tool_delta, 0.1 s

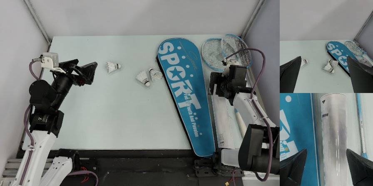R 344 845 514, 4 72 69, 100 3 -9, 76. L -214 594 480, 37 -14 92, 86 -31 -40, 86. Camera 947, -2 86 51, 100 2 0

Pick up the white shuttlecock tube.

R514507503501502496499 L500500500
